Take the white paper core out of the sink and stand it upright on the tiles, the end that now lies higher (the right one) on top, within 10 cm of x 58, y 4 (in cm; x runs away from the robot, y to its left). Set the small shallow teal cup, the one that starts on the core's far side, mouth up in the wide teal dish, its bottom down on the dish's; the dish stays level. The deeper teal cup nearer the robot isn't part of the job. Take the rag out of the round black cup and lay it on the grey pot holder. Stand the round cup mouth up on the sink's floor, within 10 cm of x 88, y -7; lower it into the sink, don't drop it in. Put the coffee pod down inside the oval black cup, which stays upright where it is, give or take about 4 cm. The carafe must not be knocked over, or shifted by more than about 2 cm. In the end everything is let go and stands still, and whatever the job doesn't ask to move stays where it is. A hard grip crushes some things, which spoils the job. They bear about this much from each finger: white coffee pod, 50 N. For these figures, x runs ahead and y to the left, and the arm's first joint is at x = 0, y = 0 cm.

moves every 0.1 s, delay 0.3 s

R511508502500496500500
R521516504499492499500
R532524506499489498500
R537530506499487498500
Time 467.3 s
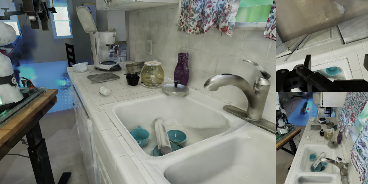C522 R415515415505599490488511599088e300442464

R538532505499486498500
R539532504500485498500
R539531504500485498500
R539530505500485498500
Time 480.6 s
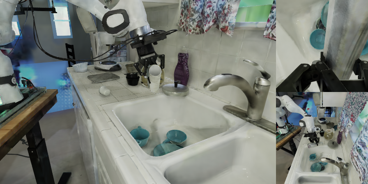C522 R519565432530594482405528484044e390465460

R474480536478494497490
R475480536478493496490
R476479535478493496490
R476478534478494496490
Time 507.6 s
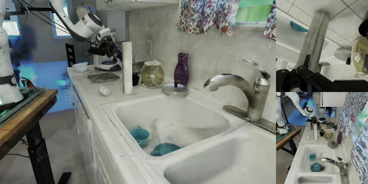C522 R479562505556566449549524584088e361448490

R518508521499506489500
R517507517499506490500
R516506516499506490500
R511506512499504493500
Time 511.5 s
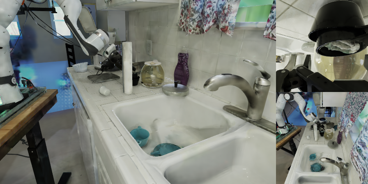C522 R496579520578553465536507593088e373464507

R505508504
R505507504
R505505504
R506505504
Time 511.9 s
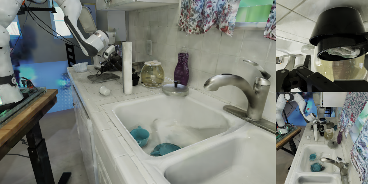C522 R495581520578553466536508593088e373464507

R506505504
R506505504
R506504504
R506503504
R505502502501500500460
R504501501501500500460
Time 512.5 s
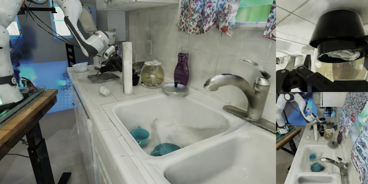C522 R495582520578553466535507593088e373465507

R502500500501500500460
R500500500500500500460
R499500500500500500460
R499499500500500500460
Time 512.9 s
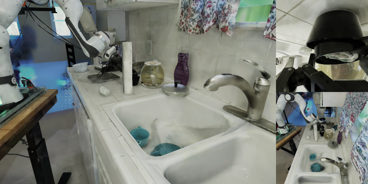C522 R497583521578553467535507593076e374466508

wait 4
R499490500
R499480500
R499466500
R498454499
R496447497
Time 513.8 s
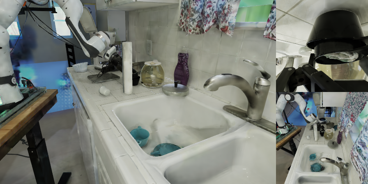C522 R497583521578553467535506593076e374465507

R493445493
R490461490498502502490
R489476488498503503490
R488490488497503503490
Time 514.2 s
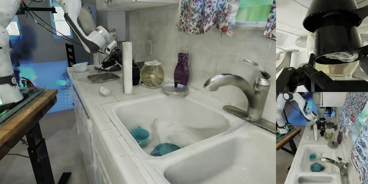C522 R499572524580552469534504594076e372461504

R489497489497503503490
R490498490497503502490
R491497491497503502490
R492495493498502502490
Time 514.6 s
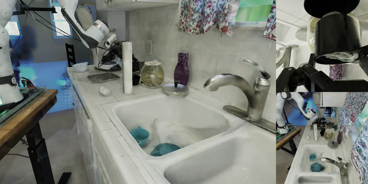C522 R499565523580552470533504594076e369457501

R494495497
R496496499
R498498500
hold
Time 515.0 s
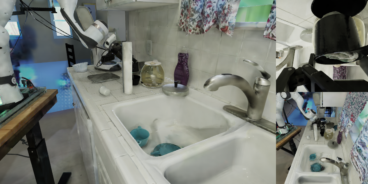C522 R497565521578553467535506593076e369457500

hold
hold
hold
hold
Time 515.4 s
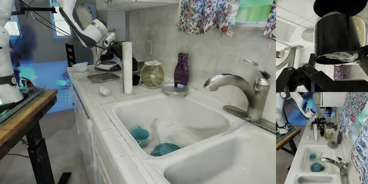C522 R496564521577554467536507593076e368455499

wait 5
R489504506503501506490
R477507511506503513490
R465509517510504519490
R457508521512504522490
R454506520513503523490
R454505518514503523490
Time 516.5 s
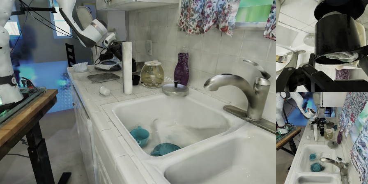C522 R493566522572560465539507592076e367455499

R454505517514503524490
R454506517514503524490
R454506517513503523490
R454506517512503523490
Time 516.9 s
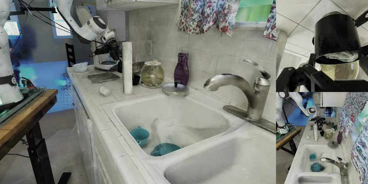C522 R481569530554579470543505590076e366452496

R455506517512503523490
R457506518512503523490
R459506518512503523490
R462505519512504523490
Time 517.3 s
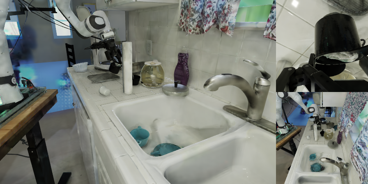C522 R467573536530593480546504589076e365450492

R464505520513504523490
R467505522513504523490
R469507523513503522490
R471510524512503523490
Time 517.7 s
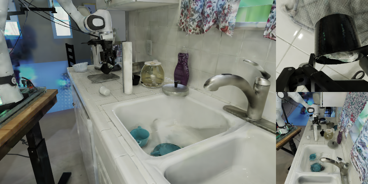C522 R453576543505600492548505587076e365450490

R472512525512503523490
R474514526512503523490
R475514527513503523490
R477514526513503523490
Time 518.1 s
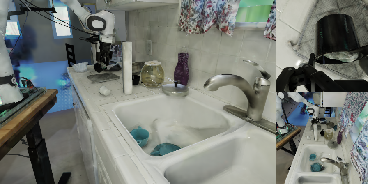C522 R440577549480598505550505587076e368451489

R487510519509502517490
R491509517508502515490
R491507517508502514490
R491506517508502514490
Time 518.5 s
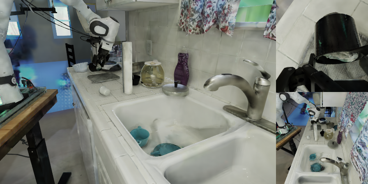C522 R430581557458589518550506586076e374455490

R494506513506502511490
R497506510506502511490
R498505509506502512490
R499504508506502512490
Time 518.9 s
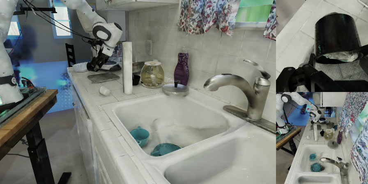C522 R424583562446581524549507587076e379459490

R500504507506502512490
R502504505504502509490
R502503504506501513490
R502502504509501518490
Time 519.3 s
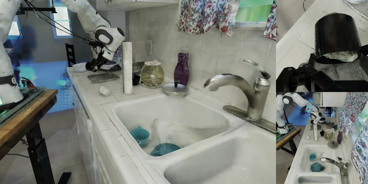C522 R421584564438573529549507587076e383463490

R503502504511502523490
R506504503512502525490
R508505502512502526490
R508505503512502525490
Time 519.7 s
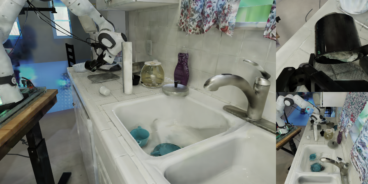C522 R419583566429562533547508588076e389469489

R509505504508502518490
R509505504504502511490
R508503503501501505490
R507500502
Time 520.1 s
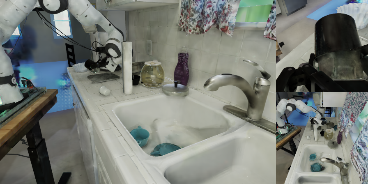C522 R418583566417538540546508589076e398481487

R506499501
R506500499
R504502498498502502490
R502503497498501502490
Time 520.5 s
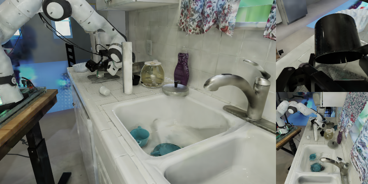C522 R419584567415532541546507589076e401487487

R501503497
R500501498
hold
hold
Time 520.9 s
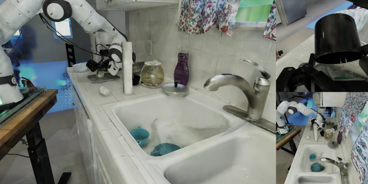C522 R420584567415531542546508588076e401488486

hold
hold
R499501498
hold
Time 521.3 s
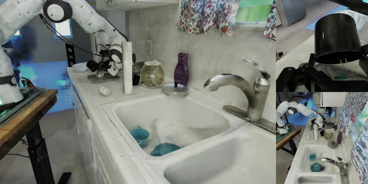C522 R420584567415530542547509588076e402489486

hold
hold
hold
R500483499
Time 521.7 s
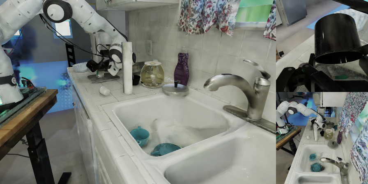C522 R420584567415531542546509588076e402489486

R500467499
R502455490500500494490
R504449480501500489490
R504458466501500483490
R501470455502499478490
R501484450503499475490
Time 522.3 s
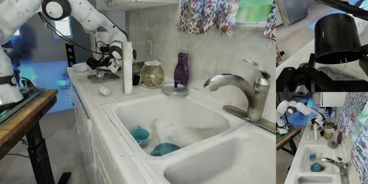C522 R422578566415532541546508589076e400485485

R500494448503499473490
R501498448503499473490
R502499448504498473490
R504498448504498473490
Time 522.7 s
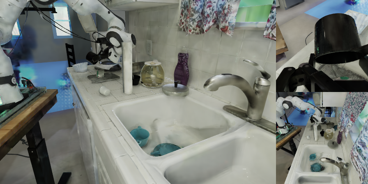C522 R425568555422547540545498589076e392470480

R505498448504498473490
R507497449504497474490
R508497449503497474490
R510497450503497475490
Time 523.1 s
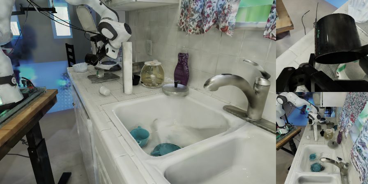C522 R429567541434563541541485590076e382457475

R511498451503496475490
R512498451503496476490
R514498452503496476490
R516498452503496477490
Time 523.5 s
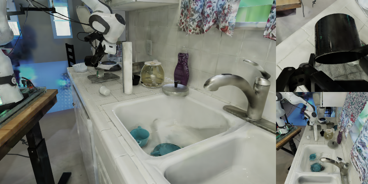C522 R433566527449576541534474590076e372449471

R518498452503495477490
R518498454503495478490
R520498455503495479490
R521498456502495480490
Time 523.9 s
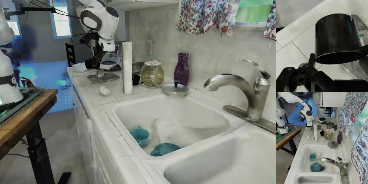C522 R439566514464584542525465590076e364445468

R522498457503496480490
R524498458503496481490
R525498459503495481490
R526498461503496482490
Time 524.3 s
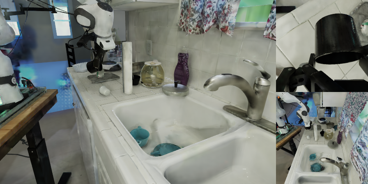C522 R445566500478588542514460591076e360443466

R528499462503496482490
R529499463503495483490
R530500463503495483490
R533502463503495484490
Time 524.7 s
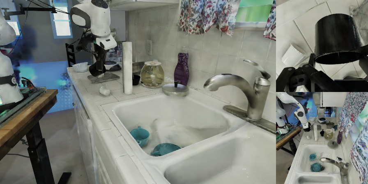C522 R452566487490590542504458591076e359442464

R537503463503495484490
R539504464503495485490
R542506464502495486490
R544506463502495486490
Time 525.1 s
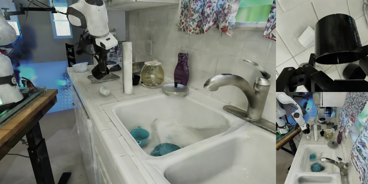C522 R459566476500590544494456590076e359443461

R545507464502495486490
R545508465502495486490
R546509465501495486490
R547511465501495486490
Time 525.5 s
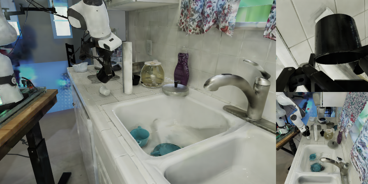C522 R468566465508589545484456589076e364445458

R548512466500495486490
R549514467500495486490
R550515468500495485490
R550518470500495485490
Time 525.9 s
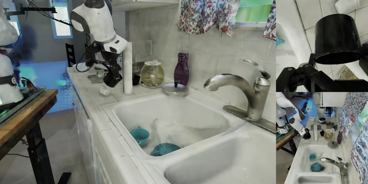C522 R478568456515587546476458587076e370449454

R551519471500496485490
R552522474499496485490
R553523476499497485490
R553525479499497485490
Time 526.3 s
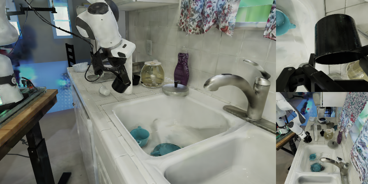C522 R488572447522586547467461586076e377455450

R552526481499497485490
R552528483499497485490
R552530485498498485490
R551532487498499485490
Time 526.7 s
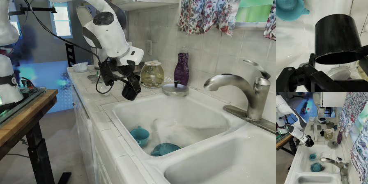C522 R500578441529583547460466585076e385463445

R551533490498499486490
R549535492498499486490
R549535494498500486490
R547536496497500486490
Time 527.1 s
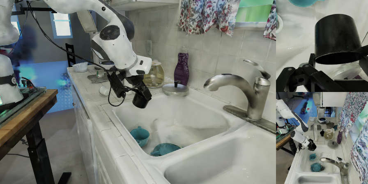C522 R512586437537580547455471585076e392473442

R546537497497501487490
R545538500497501487490
R544538501497502488490
R543539503497502488490
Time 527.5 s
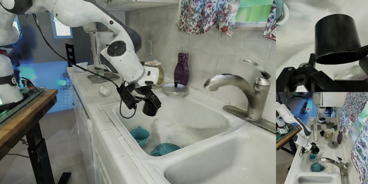C522 R522596438544577546452477585076e398485440

R542540505496502488490
R541541507496502488490
R539541509495502489490
R531531505496502491490
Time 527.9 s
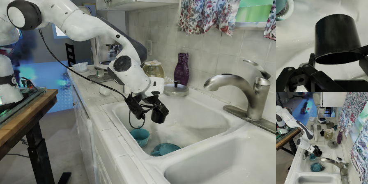C522 R532606439550574545451482585076e403499439

R526530502496502492490
R521528500496502493490
R519527499497502493490
R515522498497501494490
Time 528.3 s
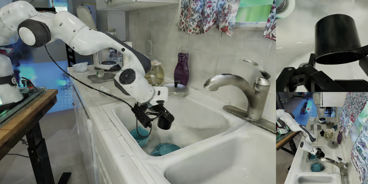C522 R540617443555572543451486586076e406513442

R512520498497501495490
R510518497496500495490
R508516498496500496490
R507515499496500496490
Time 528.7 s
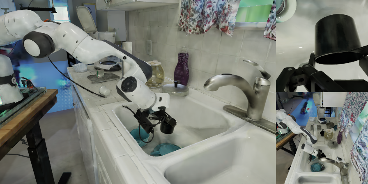C522 R543623444557570542452487587076e407523444

R505515499496499497490
R505515499496499497490
R504515499496499497490
R503514500497499498490
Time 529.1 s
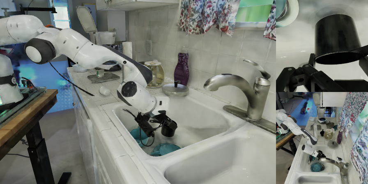C522 R544627443559569541453488587076e407529445

R503511501497499498490
R503507501497499498490
R502505501497499499490
R502504501497499499490
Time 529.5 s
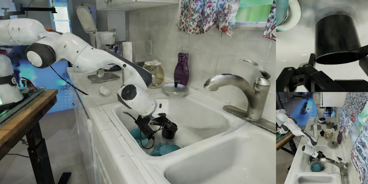C522 R545630443560569541453489588076e406533446

R501504501497499499490
R501504501
R500504500
R500503499
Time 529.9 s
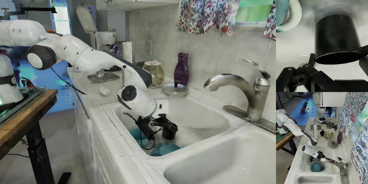C522 R545631443560569540453490588076e406535447

R500501498
R500500497
R500499498
hold
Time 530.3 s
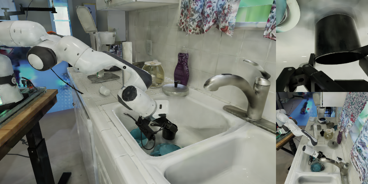C522 R545632444560569540452491587076e406536447

hold
hold
hold
hold
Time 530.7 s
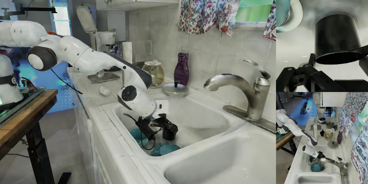C522 R545632443560569539452493587076e406536447

R500500501501500500514
R500500501501500500512
R500500501501500500512
R500500501501500500506
hold
